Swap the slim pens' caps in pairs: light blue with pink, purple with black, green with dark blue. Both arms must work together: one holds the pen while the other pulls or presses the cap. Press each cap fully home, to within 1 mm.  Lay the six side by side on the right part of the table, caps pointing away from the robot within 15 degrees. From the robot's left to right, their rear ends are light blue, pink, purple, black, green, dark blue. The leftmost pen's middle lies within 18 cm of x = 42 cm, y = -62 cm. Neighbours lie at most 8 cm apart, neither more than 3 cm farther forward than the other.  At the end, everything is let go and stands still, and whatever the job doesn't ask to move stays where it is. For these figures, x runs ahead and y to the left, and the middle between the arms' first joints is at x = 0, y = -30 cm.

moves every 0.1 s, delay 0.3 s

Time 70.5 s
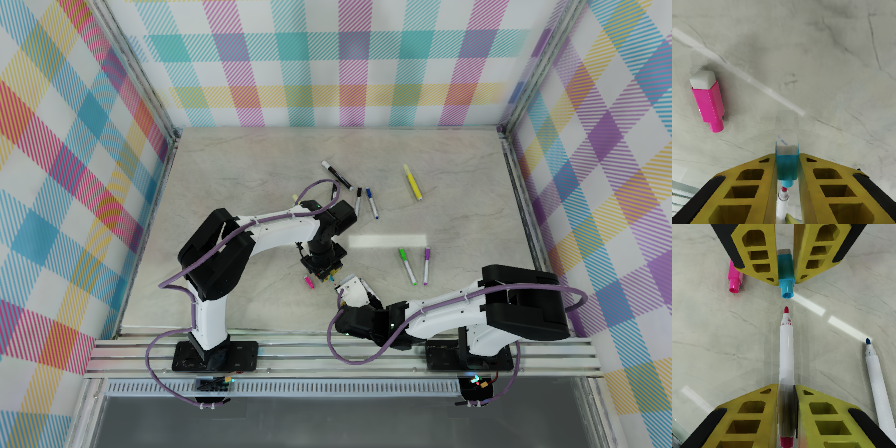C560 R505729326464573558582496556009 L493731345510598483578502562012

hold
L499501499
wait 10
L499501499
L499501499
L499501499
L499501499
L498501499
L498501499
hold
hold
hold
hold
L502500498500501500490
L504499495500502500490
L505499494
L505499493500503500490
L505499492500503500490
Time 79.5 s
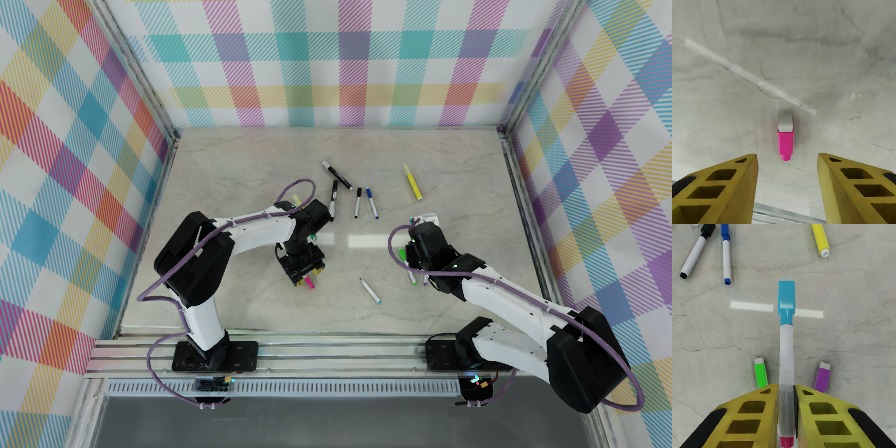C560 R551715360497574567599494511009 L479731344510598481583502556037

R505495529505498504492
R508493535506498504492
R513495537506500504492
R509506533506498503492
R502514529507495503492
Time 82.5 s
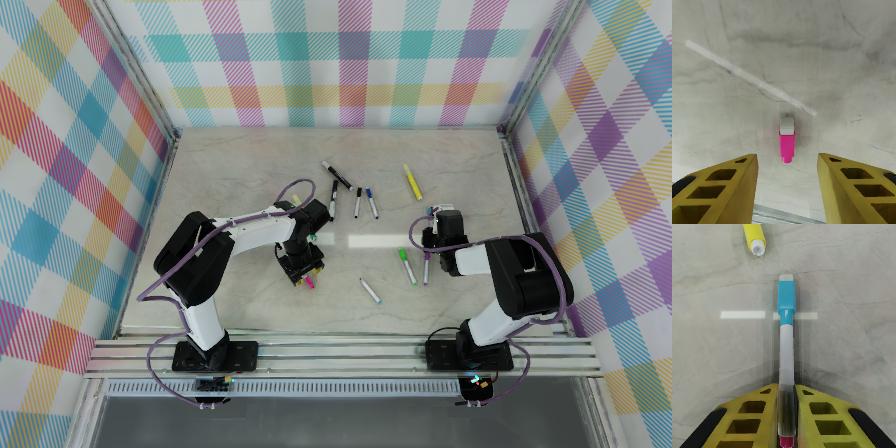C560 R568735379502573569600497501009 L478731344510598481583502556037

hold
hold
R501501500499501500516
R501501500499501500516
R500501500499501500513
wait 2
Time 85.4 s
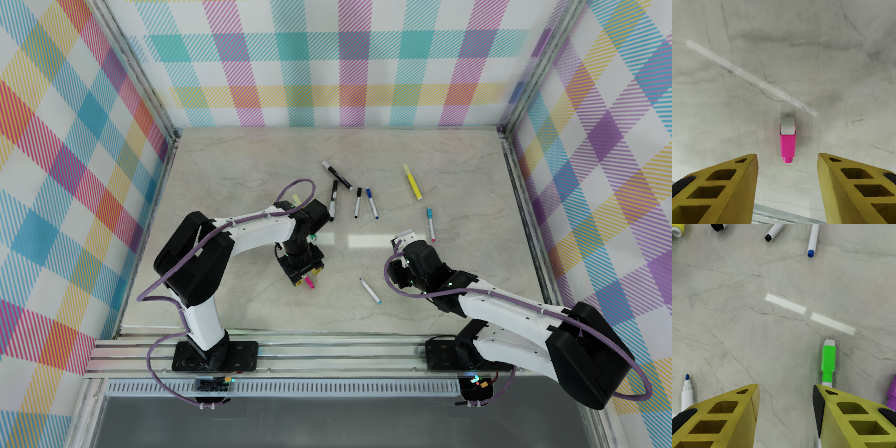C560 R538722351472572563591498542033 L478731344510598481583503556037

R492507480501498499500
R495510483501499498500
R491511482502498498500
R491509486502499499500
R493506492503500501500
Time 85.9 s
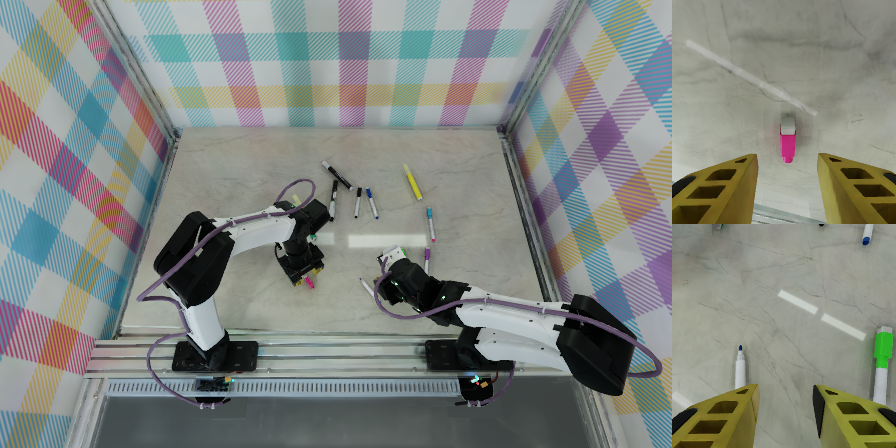C560 R529724340465573559585498553033 L478731344510598481583503556037

R496500498504502502500
R496500499504502502500
R496501499504502502500
R496503498503501502500
R497503498503501502500
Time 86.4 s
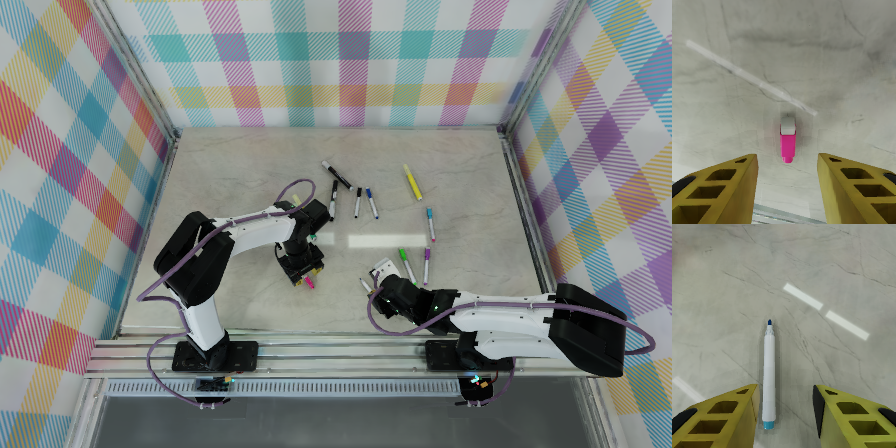C560 R525728334463575555581497558033 L478731344510598481583503556037

R497502498503501502500
R496502498504501502500
R497500500504501501500
R499499501504502501500
R500497503504502502500
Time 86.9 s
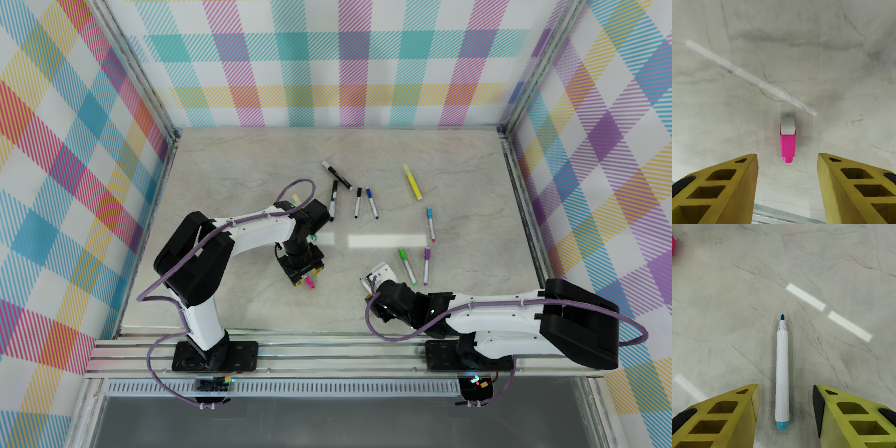C560 R523730332462575554580497560033 L478731344510598481583503556037

R501497503503502502500
R502497503503502501500
R502498503503502501500
R502498502503502501500
R501498501
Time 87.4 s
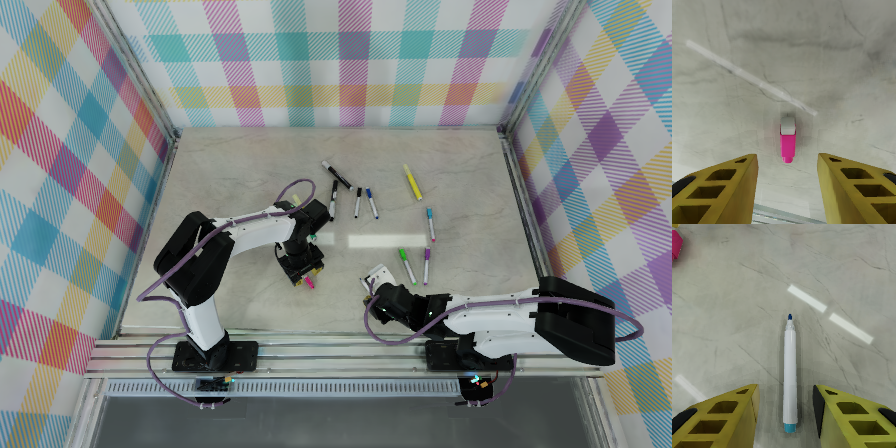C560 R522730332461574555580497560033 L478731344510598481583503556037

R500497501
R499497501
R499497501
R499498500
hold
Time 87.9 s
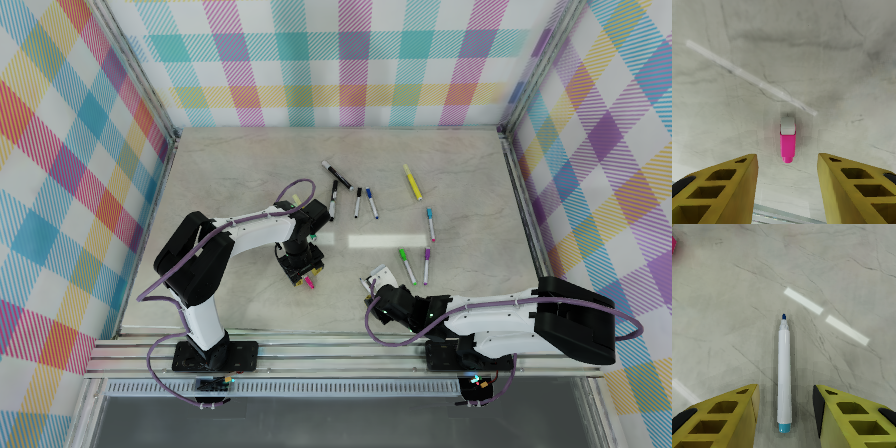C560 R523730332462573557581496559033 L478731344510598481583503556037

hold
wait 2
R500504500 L501505499
R499508500 L501508498
R499510500 L502511498
R500509500 L502511498
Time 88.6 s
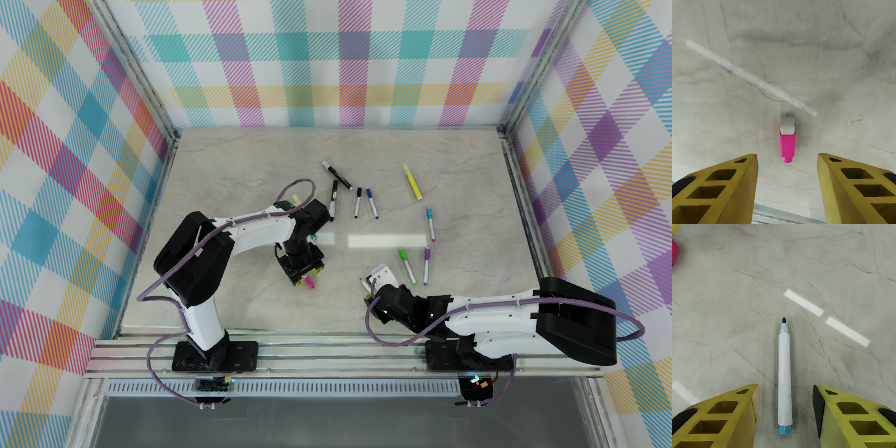C560 R523730332461572558581496559033 L478731344510598481583503556037

R499508500 L502513498
R499509500 L501516497
R499512500 L501519496
R500512499 L500521495
R499507500 L500518495
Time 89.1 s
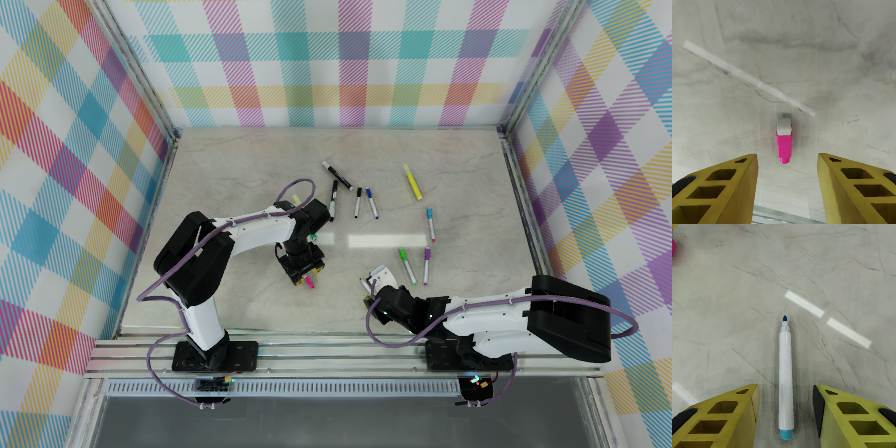C560 R522732332461572558581497559033 L479731345510598482583501556037

R499504500 L500515495
R499503500 L500513495
R501504500 L500512495
R502505499 L499512494
R502505499 L499512494
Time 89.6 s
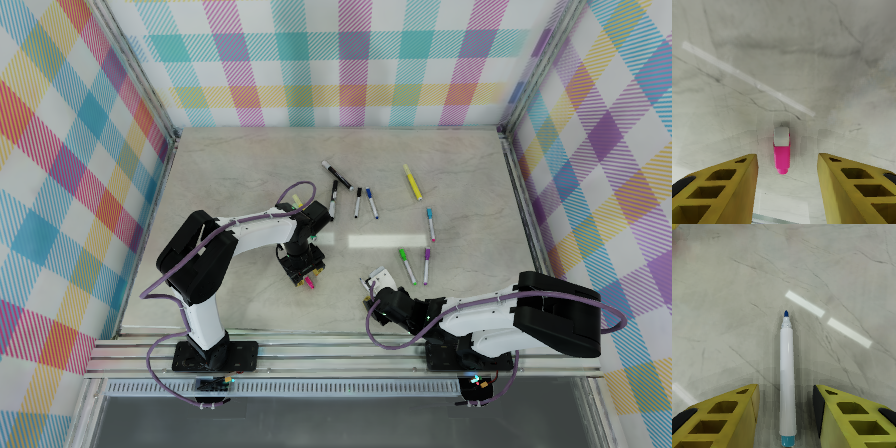C560 R522734333460571558581497559033 L479734345510598482583501556037

R502505499 L499510495
R501503499 L501506498
L501502500
hold
hold
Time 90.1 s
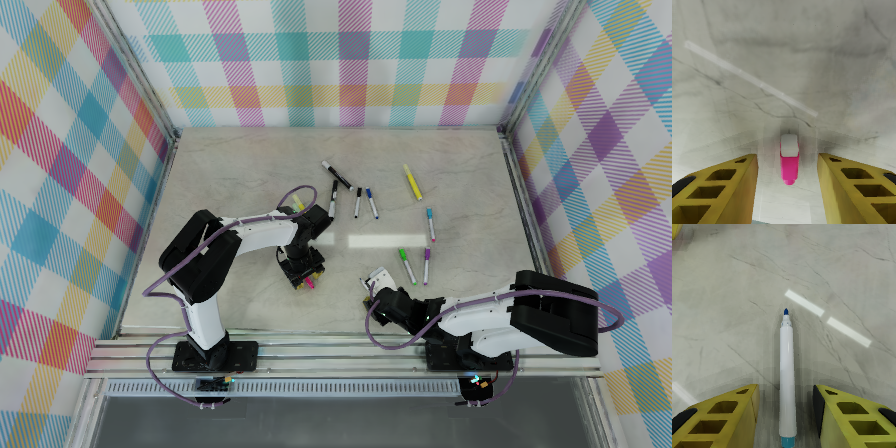C560 R522735332461572558581496559033 L479736343509598481583503556037

hold
hold
R500500500500500500467 L500500499500500500463
R500500500500500500467 L500500499500500500463
R500500500500500500487 L500500500500500500484
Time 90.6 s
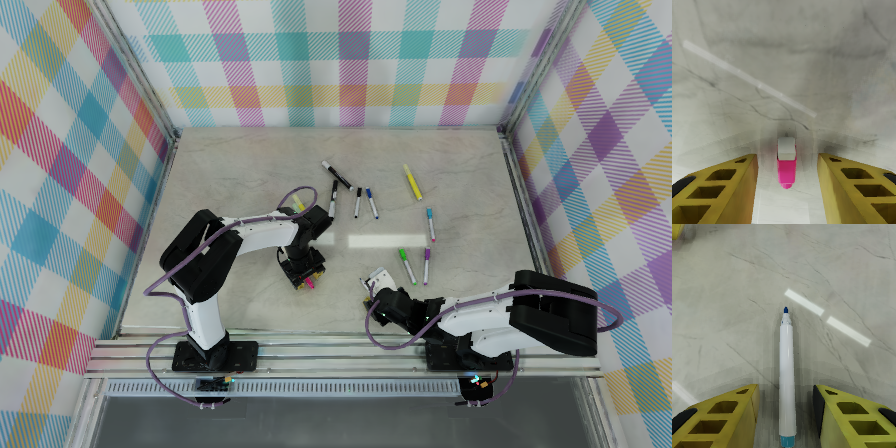C560 R522735332461572557581496559033 L479737344510598482583502556037

R500500500500500500492 L500500500500500500491
R500500500500500500492 L500500500500500500491
R500500500500500500492 L500500500500500500491
R500494500 L501492500
R500489500 L502484501
R497475499 L513481506500496500491
R494463499 L524478512500493500491
R481462495500501499492 L531480515501491500491
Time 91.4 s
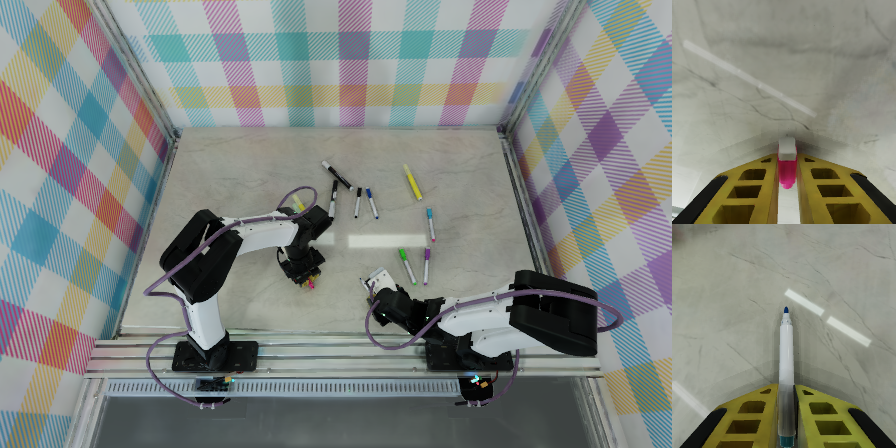C560 R522735332461572557581496559009 L479737343510598482583503556010

R476470491500502498492 L527487511499491501491
R484486490499503495492 L515492504497493503491
R489500494499505494492 L507494499497496503491
R491505497500506495492 L503494497498498502491
R487505497500505497492 L502494496
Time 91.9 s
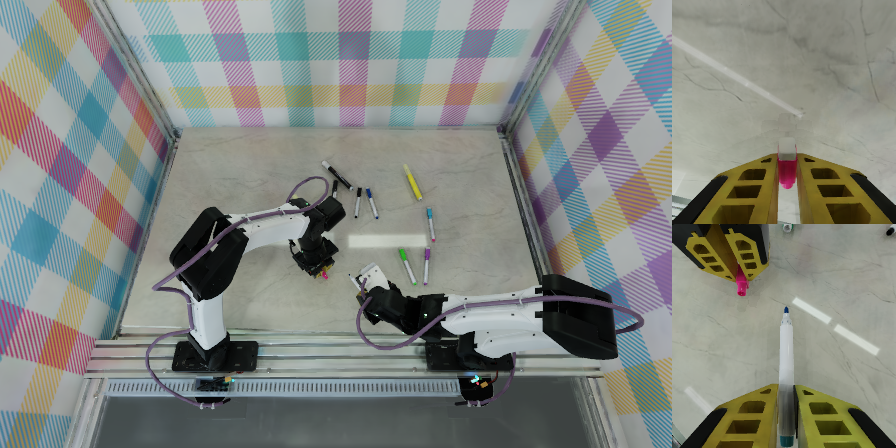C560 R514722330457570557579500561009 L489732348513598485579500562010

R485501498501504500492 L502495497
R485496500502504502492 L502495498499501501491
R486494501502503503492 L502494498
R486493502502503504492 L501495499
R486494503502502504492 L501495500
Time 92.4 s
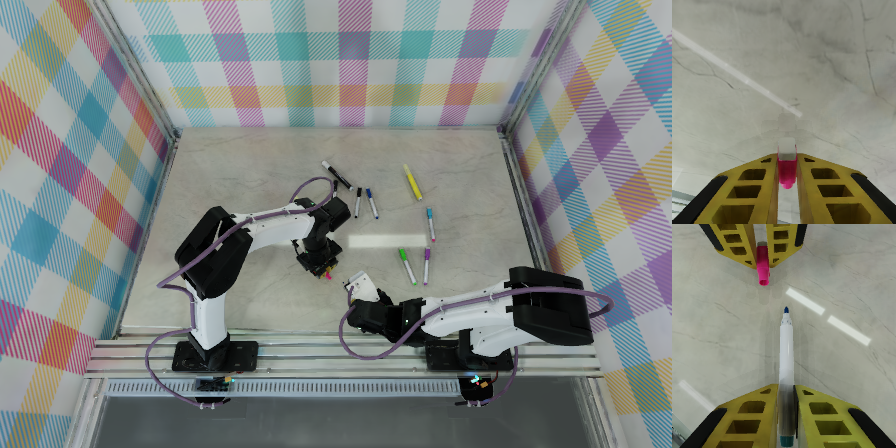C560 R510727326463573557581495559009 L490732347512598484577501564010

R486496503502502503492 L500494500
R486496502502502503492 L500494500
R486495502502502503492 L500495500
R487492503502501504492 L500497500
R489491504502501504492
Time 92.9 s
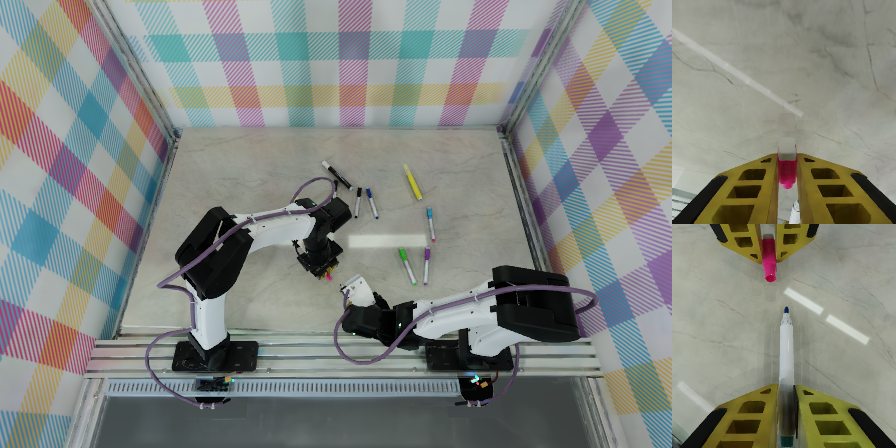C560 R508729326464573558582494557009 L491731347511598483577502563010

R491490504502501503492
R492492504501501502492
R493492503
R493492503
R495494503
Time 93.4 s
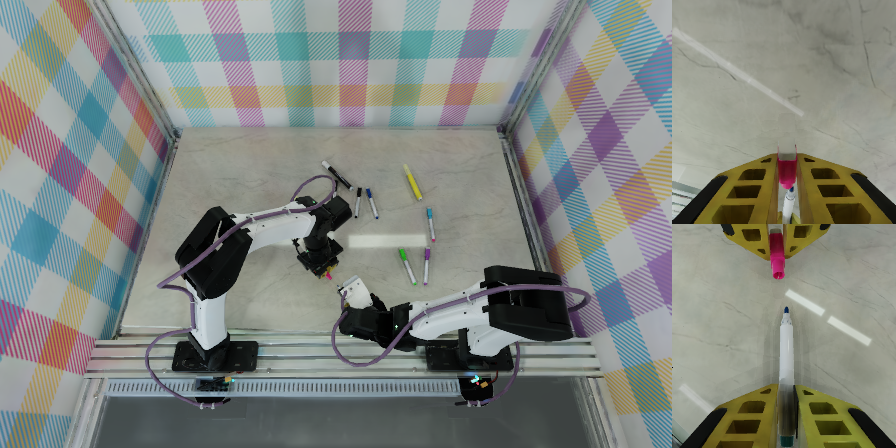C560 R507730325463572558582495557009 L490730347511598483577503563010

R499497502
R502500502
R503501501
R503501501
R502501500
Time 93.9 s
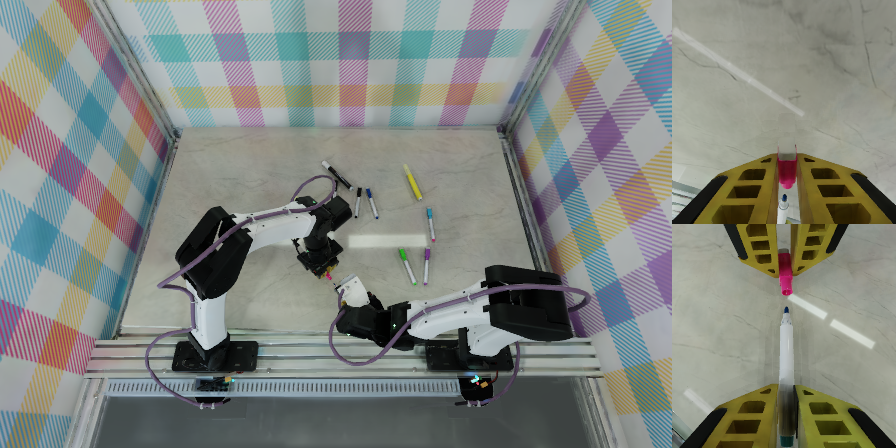C560 R504727326462571559582497557009 L490730347511598483577503563010

R502501500
hold
hold
hold
hold
hold
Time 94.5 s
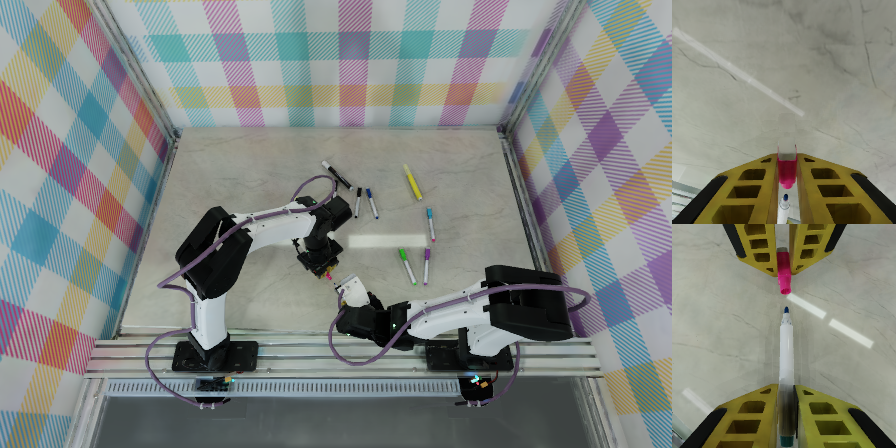C560 R505727326462571559582496557009 L490730347511598483577503563010

hold
L502500498
L503499495500502500490
L504499495
L502499497
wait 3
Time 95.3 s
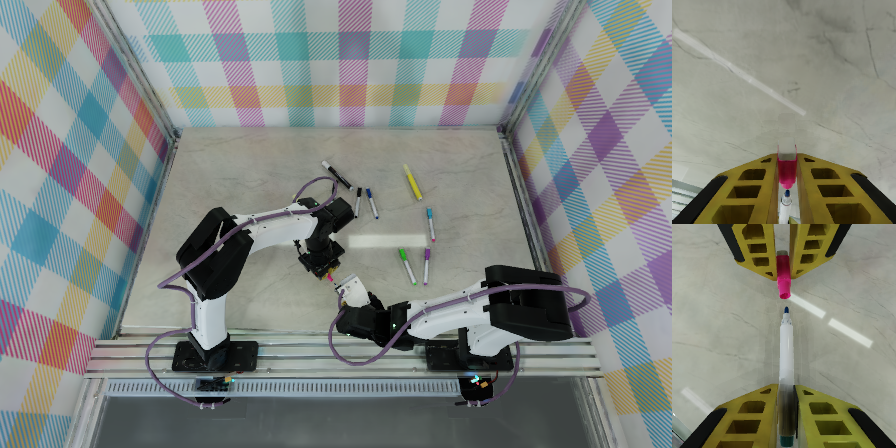C560 R505728326463572559582496557009 L491730346510598483579503562010

L501500497500501500490
L503499495
L505499494500503500490
L505499493500503500490
L505500493500503500490
L504500493
L502500495
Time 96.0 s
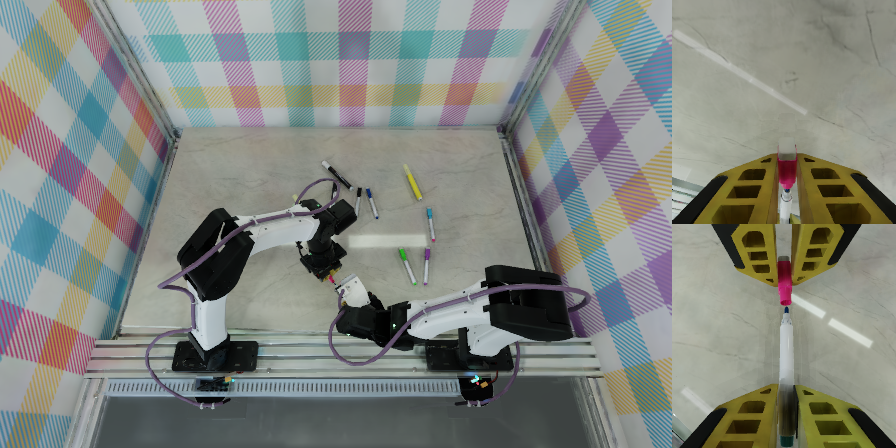C560 R505728326463572559582496557009 L493730344510598483580502560010

L500500497
hold
hold
L501500498500501500490
L502500497500502500490
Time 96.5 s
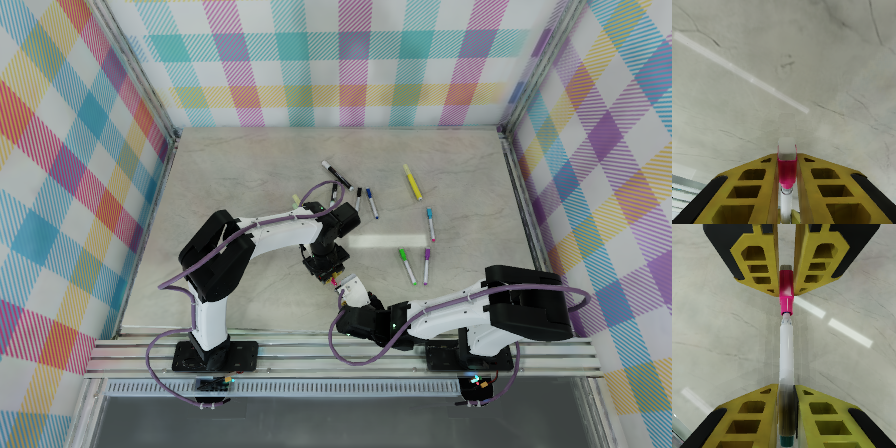C560 R505728326463572559582496557009 L494730343510598482581502558010

R499499501502500501492 L505500492498502499490
R498498503503500502492 L507500489497502498490
R498498503503500502492 L506500490497501498490
R497497504503500503492 L507500488496501498490
R497496505504500503492 L509500486495501497490
R496495506505501504492 L510500483494501496490
R496495506505501504492 L512500481493500496490
R495494507505501505492 L513500479492500495490
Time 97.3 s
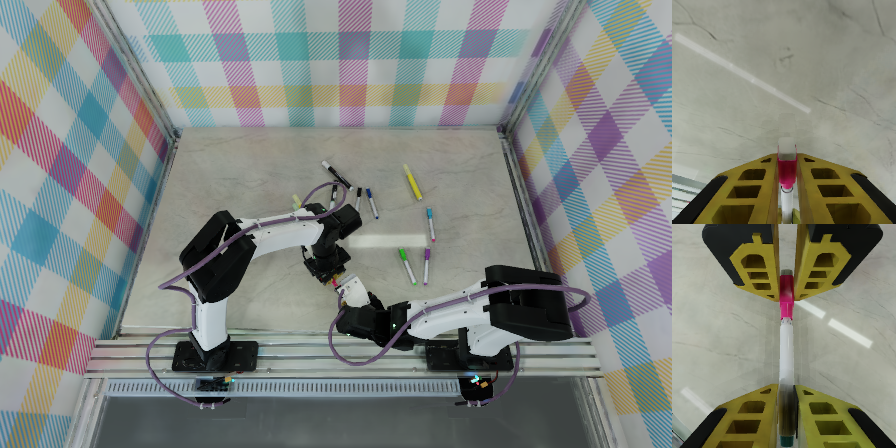C560 R505728326463571559582496557009 L495730342509598483582502557010

R494493508506501505492 L514500477491500495490
R494493508506501506492 L513500479491500495490
R494492508506502506492 L513500480492501494490
R493492508505502507492 L512499480492501494490
R493492508505502507492 L512499480492501494490
